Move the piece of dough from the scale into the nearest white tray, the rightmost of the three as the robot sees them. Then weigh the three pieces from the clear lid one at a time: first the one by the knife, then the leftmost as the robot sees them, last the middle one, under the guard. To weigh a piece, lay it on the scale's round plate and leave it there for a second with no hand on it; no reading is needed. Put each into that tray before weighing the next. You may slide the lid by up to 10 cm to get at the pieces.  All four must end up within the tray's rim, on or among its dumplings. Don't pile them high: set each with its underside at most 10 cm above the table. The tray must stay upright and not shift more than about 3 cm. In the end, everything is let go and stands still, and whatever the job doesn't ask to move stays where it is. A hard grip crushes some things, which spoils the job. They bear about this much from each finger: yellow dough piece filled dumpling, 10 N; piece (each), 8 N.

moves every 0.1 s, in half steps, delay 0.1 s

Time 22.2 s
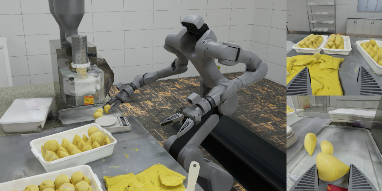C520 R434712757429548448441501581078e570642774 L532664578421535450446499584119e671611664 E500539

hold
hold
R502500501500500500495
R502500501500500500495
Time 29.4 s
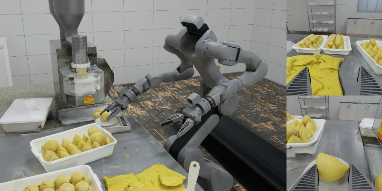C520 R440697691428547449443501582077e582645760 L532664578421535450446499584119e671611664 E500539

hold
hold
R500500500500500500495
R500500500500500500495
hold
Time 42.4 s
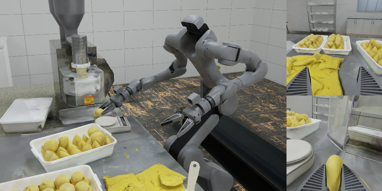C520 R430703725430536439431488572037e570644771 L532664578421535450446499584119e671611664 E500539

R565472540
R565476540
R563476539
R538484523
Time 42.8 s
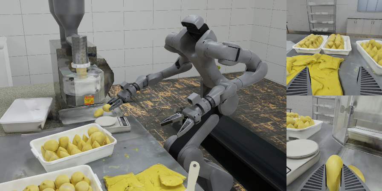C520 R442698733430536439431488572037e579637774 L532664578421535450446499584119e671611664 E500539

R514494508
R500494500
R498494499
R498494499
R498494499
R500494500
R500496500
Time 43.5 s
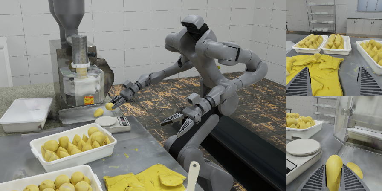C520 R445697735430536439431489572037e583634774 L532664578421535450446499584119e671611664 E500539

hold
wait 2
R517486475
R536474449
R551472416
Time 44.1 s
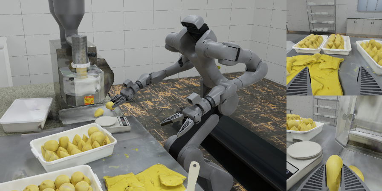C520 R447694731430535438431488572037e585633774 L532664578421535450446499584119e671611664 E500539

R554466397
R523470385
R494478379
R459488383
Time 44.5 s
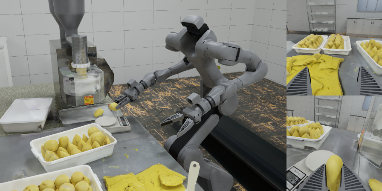C520 R454688710430536439431489572037e593630770 L532664578421535450446499584119e671611664 E500539

R434492389
R442510415
R457524441
R476534471
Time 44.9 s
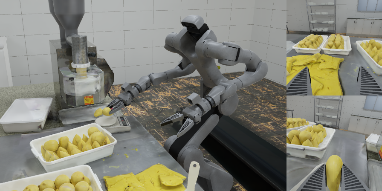C520 R445689691430536438431489572037e585639766 L532664578421535450446499584119e671611664 E500539

R487530487
R494516494499500502525
R498504496500500500525
R499502497500500500515
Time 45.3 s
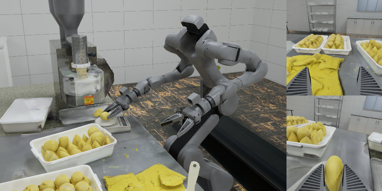C520 R442694688430536438431489572053e582642764 L532664578421535450446499584119e671611664 E500539

hold
hold
R500502496
hold
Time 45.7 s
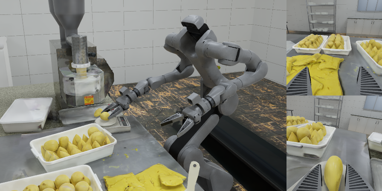C520 R442694688430536438431489572061e582642764 L532664578421535450446499584119e671611664 E500539

R510492511494506491500
R521482522488510481500
R530480532487510478500
R534482528486510477500
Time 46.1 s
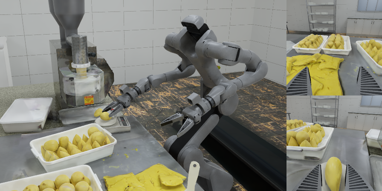C520 R444691690430538439434499575061e585641764 L532664578421535450446499584119e671611664 E500539

R534482528486510477500
R533480530486510477500
R522490518492506486500
R512500507
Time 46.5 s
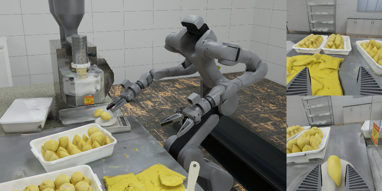C520 R450686695432541440440516579061e590637763 L532664578421535450446499584119e671611664 E500539

R505502503
R502502504
R502502504
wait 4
R487514490
R474526477
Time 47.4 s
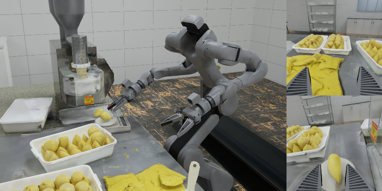C520 R451687696432542440441517579061e590637763 L532664578421535450446499584119e671611664 E500539

R464530466502498501500
R458528465
R462522470
R469516474
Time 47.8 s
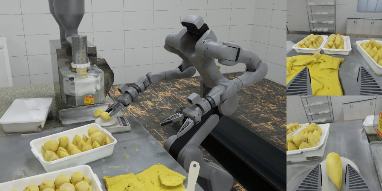C520 R445694691433543440441517579061e584643761 L532664578421535450446499584119e671611664 E500539

R482508484
R493500493
R498500496
hold
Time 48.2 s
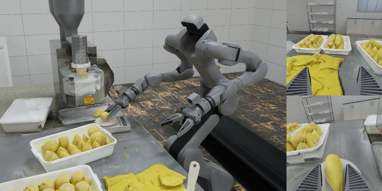C520 R442695688433543440440516579061e581645759 L532664578421535450446499584119e671611664 E500539

R498500496
R498498496
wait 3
R500500500499498502481
R500500500499498502481
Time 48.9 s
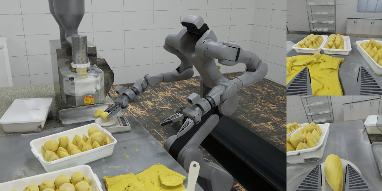C520 R442695688432543440440516579056e580646759 L532664578421535450446499584119e671611664 E500539

R500500500500500500492
hold
hold
hold
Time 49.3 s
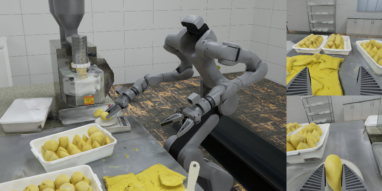C520 R442695688433543440440516578042e580646760 L532664578421535450446499584119e671611664 E500539

R500500500500500500495
R500500500500500500495
hold
hold
hold
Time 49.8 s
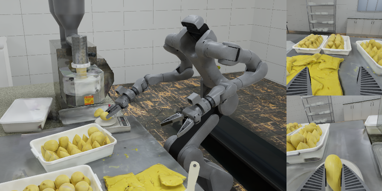C520 R442695688433543440440516578038e580646760 L532664578421535450446499584119e671611664 E500539

hold
R499480497
R499460495
R492436483
R488424469
R479426443499502502500
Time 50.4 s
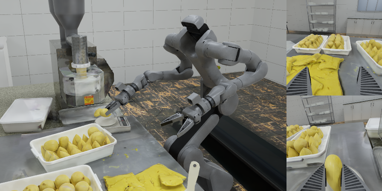C520 R441687685433543440440516578038e578647759 L532664578421535450446499584119e671611664 E500539

R471436421499506502500
R466458398499508502500
R459474386499510502500
R453482385499510502500
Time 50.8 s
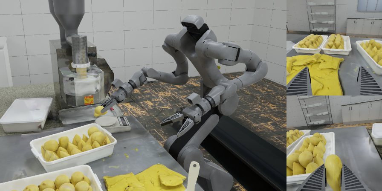C520 R436678668430543443444516581038e569654749 L532664578421535450446499584119e671611664 E500539

R450484385499512502500
R451486384499512502500
R453486382497512501500
R453488382497512501500
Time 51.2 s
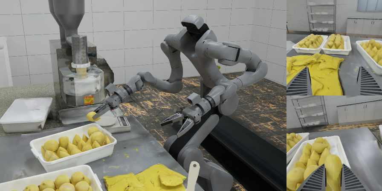C520 R428678644426544449451516586038e559659728 L532664578421535450446499584119e671611664 E500539

R454488380497512501500
R454486380496510502500
R456488380498510503500
R456490380499512502500
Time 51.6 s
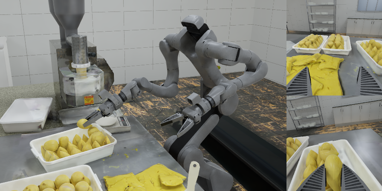C520 R420678620422543455458515589038e550657707 L532664578421535450446499584119e671611664 E500539

R458490376497510501500
R459488375497510501500e432458419
R458490376497510501500e423450423
R456486396499508502500
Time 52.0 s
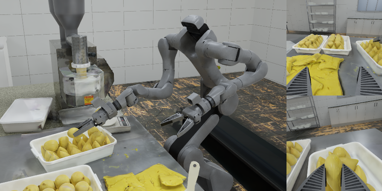C520 R412679596419544462465516592038e540649689 L532664578421535450446499584119e671611664 E500539

R466484406499508502500
R479486445
R490486482e481490493
R493496503e489506507
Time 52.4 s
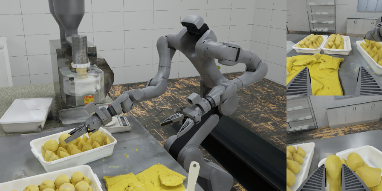C520 R407678580417543465468516594038e531639677 L532664578421535450446499584119e671611664 E500539

R494498506
hold
hold
hold
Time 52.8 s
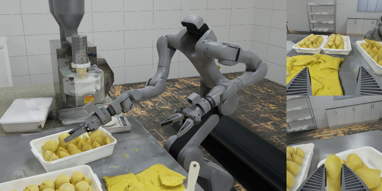C520 R407677581417543465469516594038e530640678 L532664578421535450446499584119e671611664 E500539

hold
R500514500
R500528500
R501534498
R502532497e483510516
R502532497e481510516
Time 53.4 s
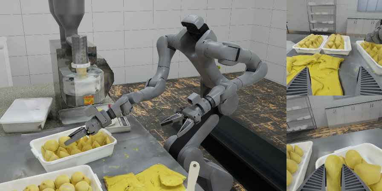C520 R407683580417543465469516594038e529640678 L532664578421535450446499584119e671611664 E500539

R488530509
R493518503499502502524
R499504497499500502524
R502498497500498500514
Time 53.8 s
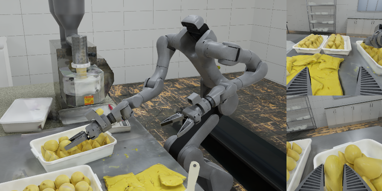C520 R406688581416543466470516594053e527641680 L532664578421535450446499584119e671611664 E500539

R502498497e490504508
R504502498e491504506
R495500504
hold
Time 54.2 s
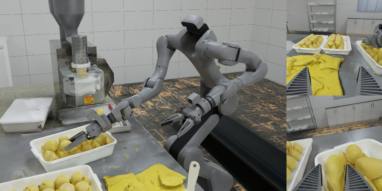C520 R407688581417542465469516594060e526641680 L532664578421535450446499584119e671611664 E500539

hold
hold
R521480508
R542458516
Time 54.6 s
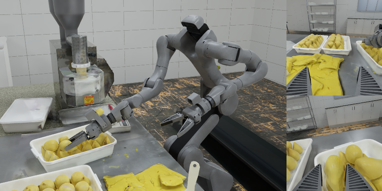C520 R407686581416542465469516594060e527642681 L532664578421535450446499584119e671611664 E500539

R564458537
R573462554503496499500
R570480578503494499500
R564496598505492499500
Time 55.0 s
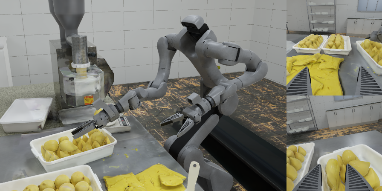C520 R417675589416541464468516593060e535650690 L532664578421535450446499584119e671611664 E500539

R560516616507492500491
R553524624505490499491e575538600
R551530627505490499495e580526603
R558532624506490499500
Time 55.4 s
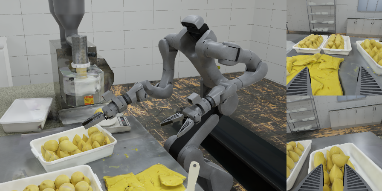C520 R427673612418541460462514592051e545658710 L532664578421535450446499584119e671611664 E500539

R555528625507490500500
R555526625507490500500
R556526623507490500500
R557526622507488500500
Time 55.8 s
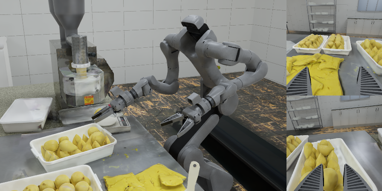C520 R435676637420541456457511590051e557659734 L532664578421535450446499584119e671611664 E500539

R556524619506488499500
R558526620506488499500e580434626
R561526619506488499500e587416619
R562528620506490499500
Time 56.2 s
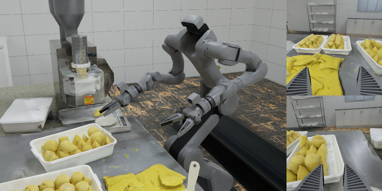C520 R443677662422541452450508586051e570650760 L532664578421535450446499584119e671611664 E500539

R563528619506490499500
R563530619507490497500
R556532623505490496500
R548534625505488496500
